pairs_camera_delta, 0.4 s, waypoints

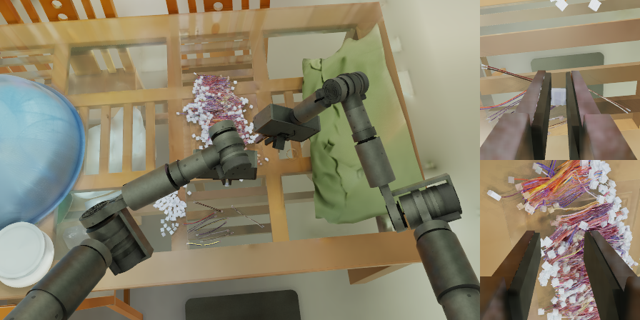R 65 -54 1204, -48 33 81, -88 -15 -46, 23. L -35 56 1154, 0 38 92, 100 2 -1, 8. Camera 1207, -1 -37 -93

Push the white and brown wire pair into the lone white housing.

R: position x=-11 y=+95 z=-25 rotation rx=+8.5 ry=+4.0 rz=-25.9 grip=-1 | L: position x=-33 y=-33 z=-26 rotation rx=+0.5 ry=+16.3 rz=+41.1 grip=-5
